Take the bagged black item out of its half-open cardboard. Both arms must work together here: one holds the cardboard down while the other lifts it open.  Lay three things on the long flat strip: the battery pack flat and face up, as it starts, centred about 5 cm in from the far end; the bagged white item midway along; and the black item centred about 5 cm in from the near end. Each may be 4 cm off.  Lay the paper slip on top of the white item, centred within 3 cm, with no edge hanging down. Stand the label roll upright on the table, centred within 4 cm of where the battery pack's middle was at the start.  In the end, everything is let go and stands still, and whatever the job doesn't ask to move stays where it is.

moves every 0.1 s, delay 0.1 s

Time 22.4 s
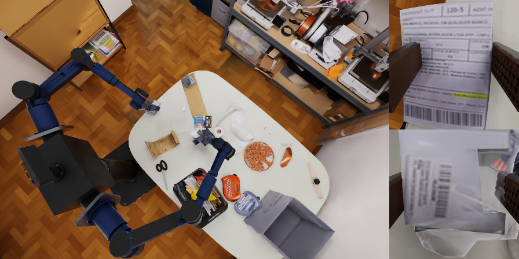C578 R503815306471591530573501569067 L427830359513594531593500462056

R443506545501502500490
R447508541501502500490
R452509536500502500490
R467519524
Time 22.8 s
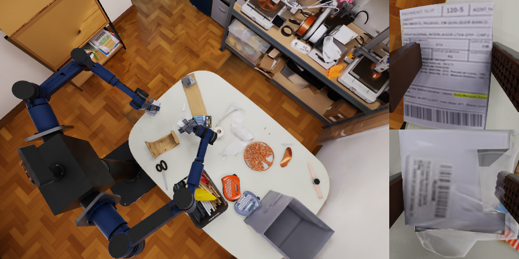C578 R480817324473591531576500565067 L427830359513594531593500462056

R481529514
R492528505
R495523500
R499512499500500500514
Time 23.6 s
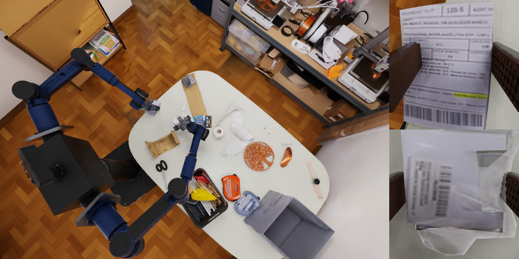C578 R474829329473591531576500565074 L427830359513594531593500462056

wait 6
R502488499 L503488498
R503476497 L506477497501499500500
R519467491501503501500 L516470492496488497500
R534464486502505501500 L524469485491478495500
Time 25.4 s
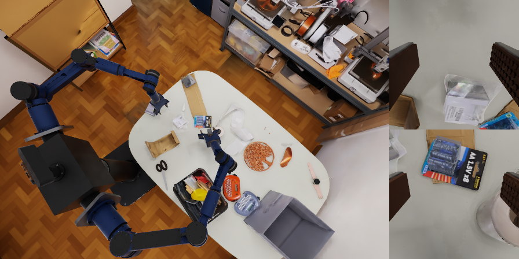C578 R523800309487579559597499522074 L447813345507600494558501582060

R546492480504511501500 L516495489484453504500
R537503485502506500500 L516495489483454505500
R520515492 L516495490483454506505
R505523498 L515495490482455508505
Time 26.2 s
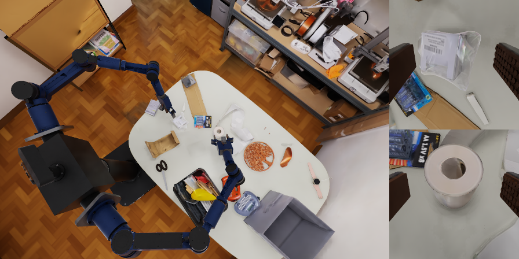C578 R541803301495576564600500508074 L461808334521589460428542555065

L517494488479457513505
L517494488478458514505
L519494487477459515505
L520493486477460515500
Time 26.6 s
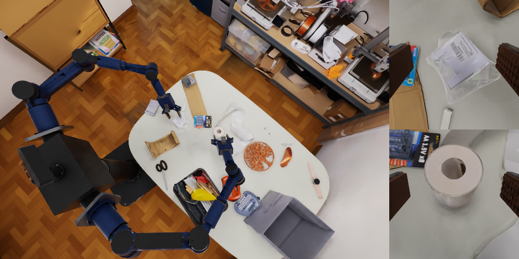C578 R541803301495576564600500508074 L469805329534580450406530484068

L524499482479465513505
L526506479481470511500
L518515482489484506505
L509522488498498502500
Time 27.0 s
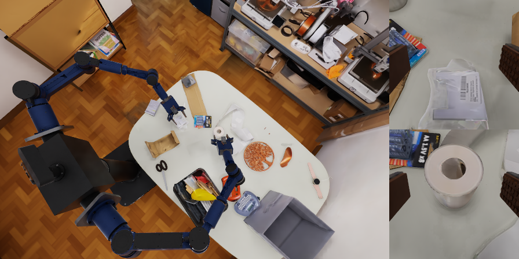C578 R541803301495576564600500508074 L479805322546572447423502436072

L504514494
L501504497
hold
hold
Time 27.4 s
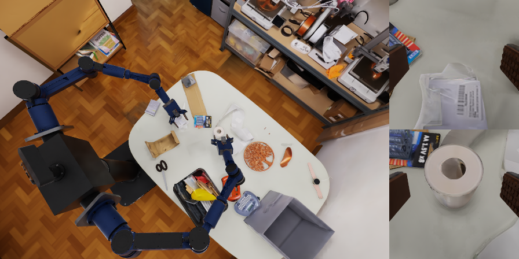C578 R541803301495576564600500508074 L481810320545572447423500436074

hold
R499512501 L503509497500499500500
R499525502 L505519494
R498535504 L506528491499499500500
R498539506 L508533490499498500500
R496528510 L506532491
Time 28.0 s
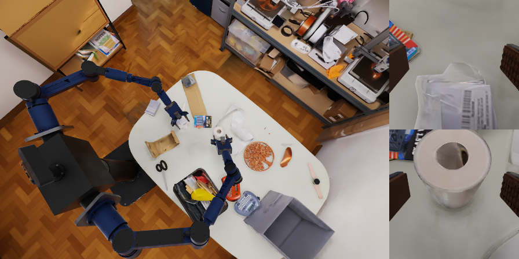C578 R542814303495576565600499508074 L484818318546571448425501434074

R496515513 L504529492500499500500
R497506515 L498519500
R498504515 L491509507
R498503513 L490503510
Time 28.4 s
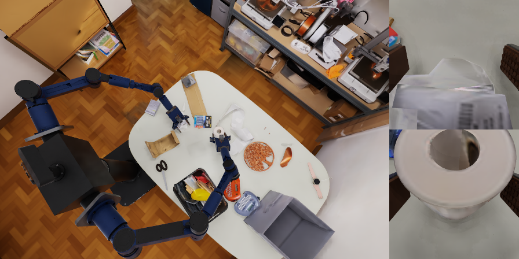C578 R541820307495576564600500508074 L484828315547571448425500434074

R498503511 L491501511
R499501506500500501482 L490501512
R499500502500500501482 L490501512
R500500500500500500486 L490501512
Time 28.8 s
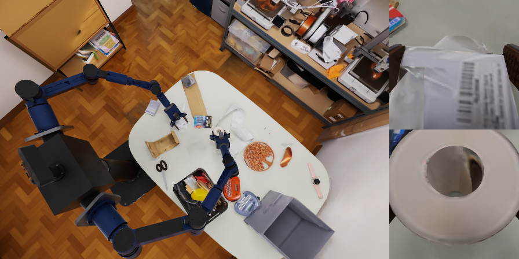C578 R540821311494576564600500508072 L480829321547571448425500433074

R499501500500500500486 L490501511
R500500500500500500486 L492501510
L493500509
L496500505500500500478
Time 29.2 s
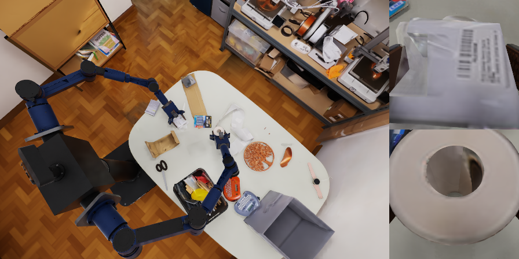C578 R540821311495576564600500508072 L476829325547571448425500433074

L499500502500500500479
L500500500500500500484
L500500500500499500484
L500500500500500500484
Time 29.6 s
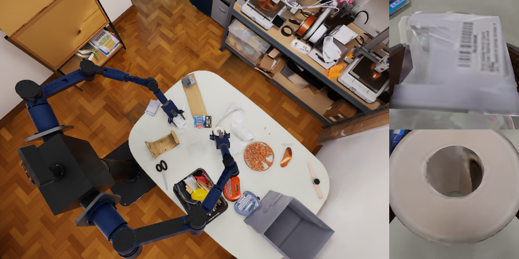C578 R540821311495576564600500508072 L476829326547571448425501434069

hold
hold
hold
hold
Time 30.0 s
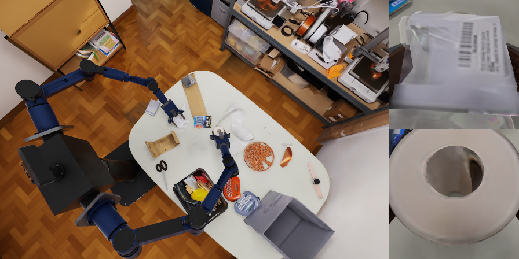C578 R540821311495576564600500508072 L476829326547571448425501433069

L500489500
L500478501
L509468514500495500490
L516464526500491500490
L525472541501485499490
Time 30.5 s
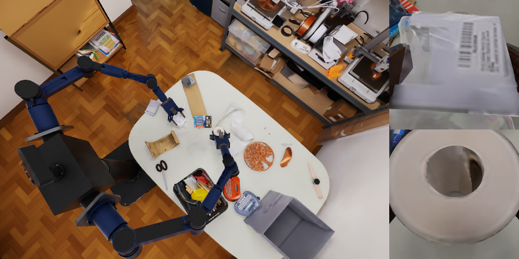C578 R540821311495576564600500508072 L477820329549571450429499430069

L532482552501480499490
L534493557500479500490
L535500558500478500490
L531506550500481500490
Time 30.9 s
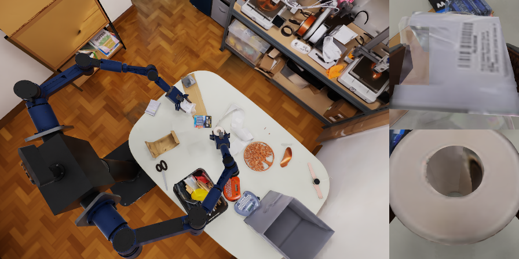C578 R540821311495576564600500508072 L491813352562571467453500412069

L527509543500484500490
L517521528500489500490
L509531513501495500490
L503528503
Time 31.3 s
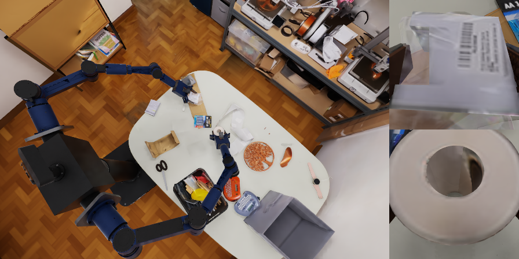C578 R540821311495576564600500508072 L501817368567571480472501404069

L500521499
L500511498499500500514
L500503498499500500507
L500500499500500500506
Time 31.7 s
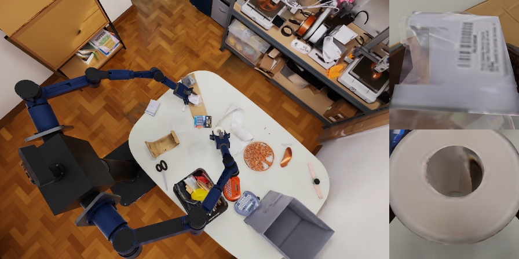C578 R540821311495576564600500508072 L502826369568571481473500404070

hold
hold
hold
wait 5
R500489500 L496489501
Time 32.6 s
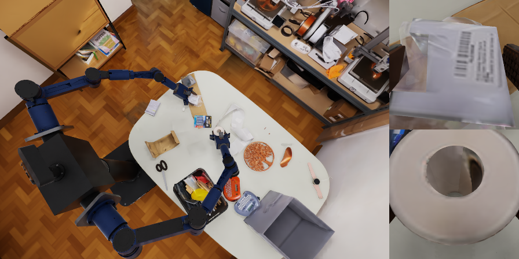C578 R540821311495576564600500508072 L502827368567571481473500404074

R499477499 L493476502
R495467487501497499490 L477472505504505499500
R490463474501494499490 L461474502508510499500
R484470458500489500490 L445484503515521498495
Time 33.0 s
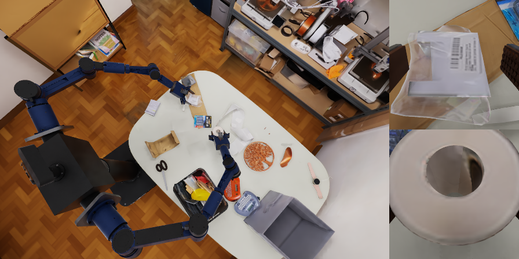C578 R537811308492576564599500512072 L494818367567572480467504406074

R478477449500486500490 L434496501521531496495
R468485455500486500490 L434499501522533495492
R458490464500486500490 L437499500522535494495
R450502491500486500490 L442499500520535493494
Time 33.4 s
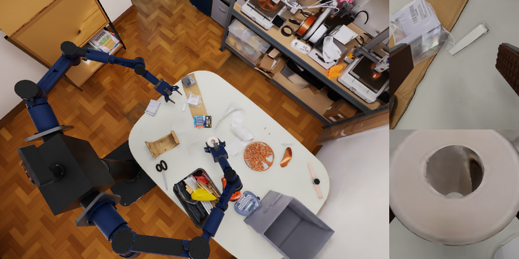C578 R524802290479576561595500533072 L469815366561574473431534436067

R448511514500486500490 L446500500519533492500
R448515525500485500490 L448500500518532491494
R453516527500486500490 L448500500517532491500
R469524519500491500490 L447500500516531491494
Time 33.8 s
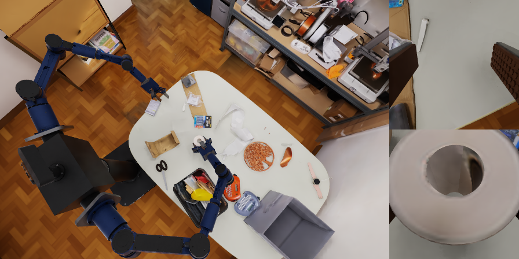C578 R503807295467576555586500552072 L446815366555576465418556491060

R482531510500496501490 L446499499515530490500
R493528503 L443499499513528490494
R497521501 L441500499511526491500
R499511500500500500514 L455500500508517494495
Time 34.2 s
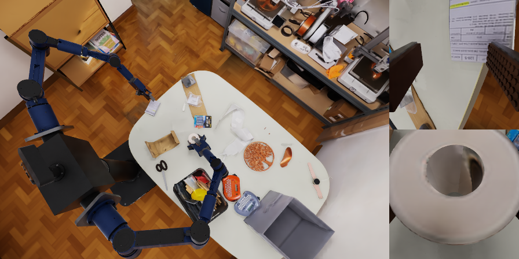C578 R497818299463576553582500557072 L422815365549576457435565540054

R499503500500500500505 L468500501504509496500
L484500500502505498500
L495501501
hold
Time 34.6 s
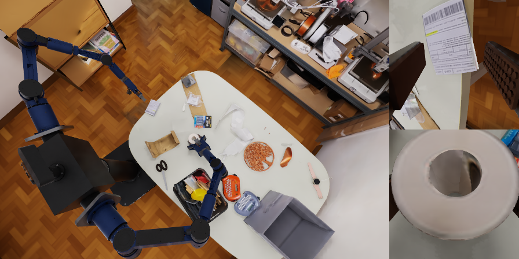C578 R497820299463576553582500557074 L411815366547576456444565552050

hold
hold
R506493492 L503505503494502501500
R510486485 L505510507488504502500
R517473477 L507514509480505498500
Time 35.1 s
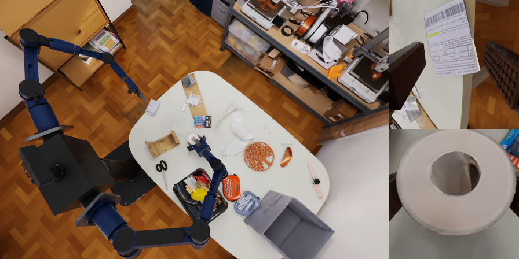C578 R498818297463576553582500557074 L411816366545574450445567550050

R521461472 L509515510474505493500
R522450474 L509517511475500485500
R518445478 L510517510478495478500
R514457485 L510519509483490473500
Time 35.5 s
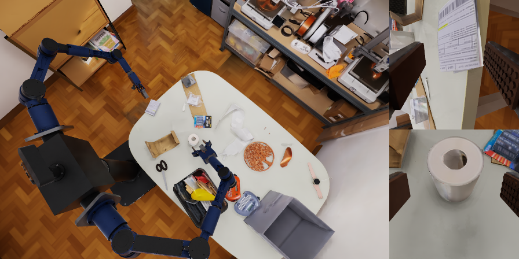C578 R505800286462576553582501557074 L415821371553543427462589525050

R509471491 L512521509489486469500
R504486496 L515518498494490482500
R502496499 L519515487497496495500
L518505487
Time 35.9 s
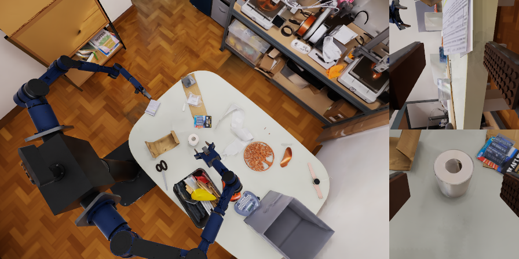C578 R508790283463576553582500557074 L421828372572512432491599508050

L514502488
L507500493500500500460
L502499498500500500460
L500500500500500500461
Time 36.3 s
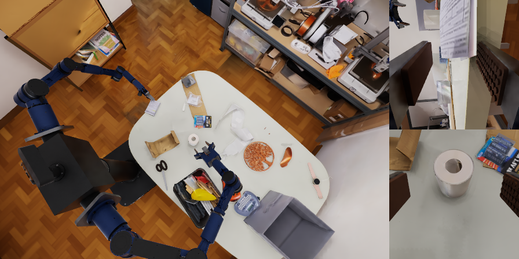C578 R508790283463576553582500557074 L426829368572511432491599507029

L500500500500500500481
L500500500500500500495
L500500500500500500495
L500500500500500500495
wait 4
L501488500
L501475500
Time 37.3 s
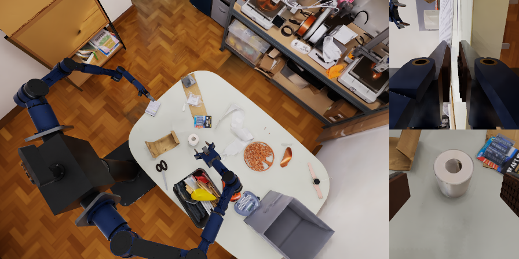C578 R508790283463576553582500557074 L426828368572511432491599507005

L515466504501496500495
L529462506501492500495
L546473507500486500495
L559487509500480501495
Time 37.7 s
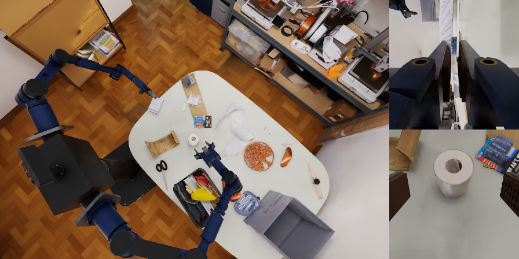C578 R508790283463576553582500557074 L435816370579513439490599507005

L564491506500478501495
L566490506500478500495
L560491504499481500495
L554493503498483501495
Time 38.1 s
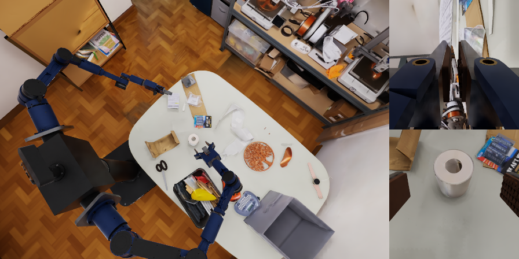C578 R508790283463576553582500557074 L462812375594514469487599505005

L550493503499484501495
L547493502499485500495
L541502501499487500495
L535511500499490500495
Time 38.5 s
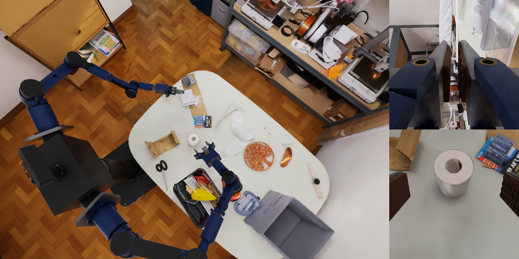C578 R508790283463576553582500557074 L483810377599515492485599502005

L520517499499495500495
L507521497
L500514499500500500514
L499506498500500500508
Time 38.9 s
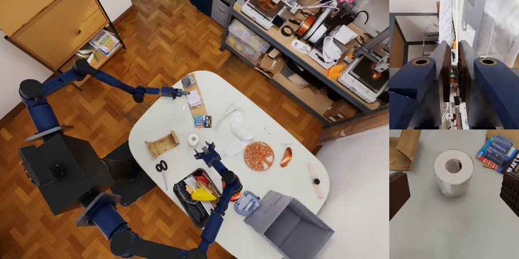C578 R508790283463576553582500557074 L490817378599515499485599500006

L500502500500500500519
L500502500500500500512
L500501500500500500522
L500501499500500500515
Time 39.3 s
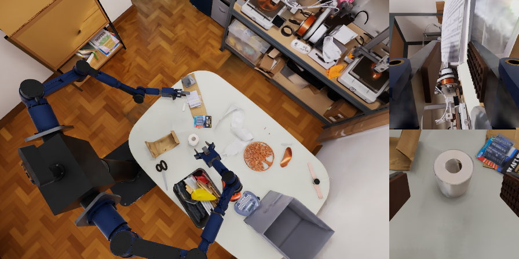C578 R508790283463576553582500557074 L490818377599515498485599500026

L500501500500500500510
hold
hold
hold
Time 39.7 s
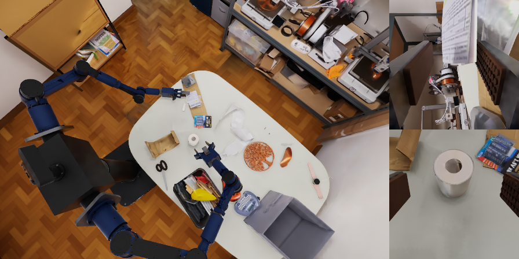C578 R508790283463576553582500557074 L490818377599515498485599500037

L490500500
L478500500
L467495502
L461490502
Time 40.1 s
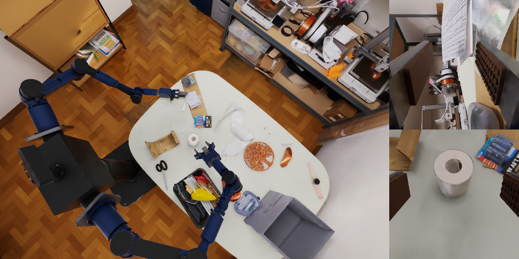C578 R508790283463576553582500557074 L484818376599515498485599500037

L468479503500500501517
L477469503500500501517
L482462503500500500525
L483462503500500499516
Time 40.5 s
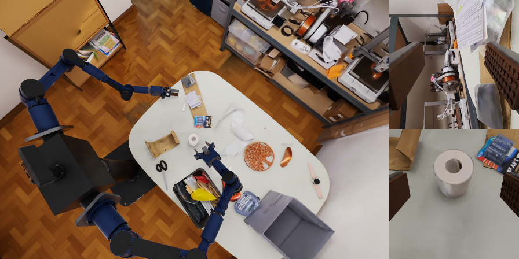C578 R508790283463576553582500557074 L471808376599516498484599500054

L487469502500500499518
L490476502500500500510
L495487502500500500506
L499496502
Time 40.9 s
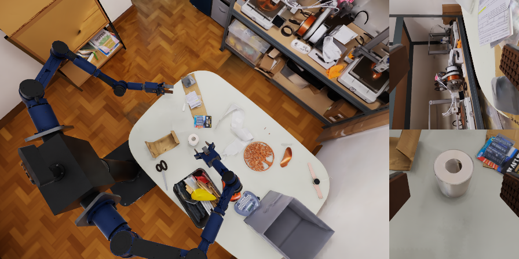C578 R508790283463576553582500557074 L466797377599515497485599500073

hold
hold
hold
hold
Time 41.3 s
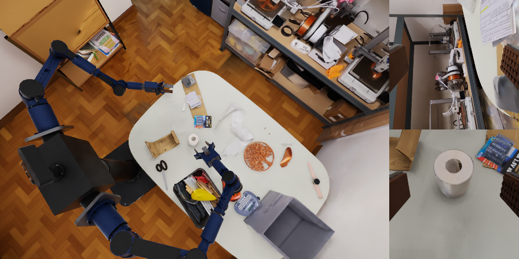C578 R508790283463576553582500557074 L466796377599515497485599500074

hold
hold
hold
hold
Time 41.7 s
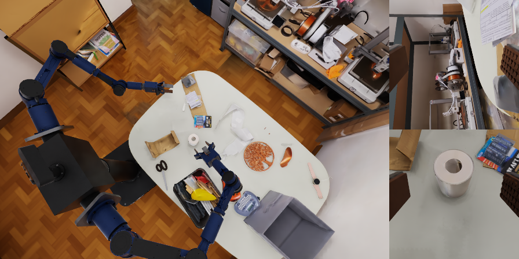C578 R508790283463576553582500557074 L466796377599515497485599500074

hold
hold
hold
hold
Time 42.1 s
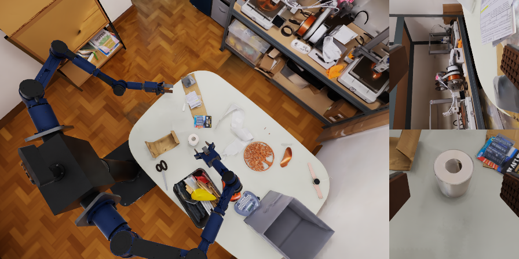C578 R508790283463576553582500557074 L466796377599515497485599500074

done
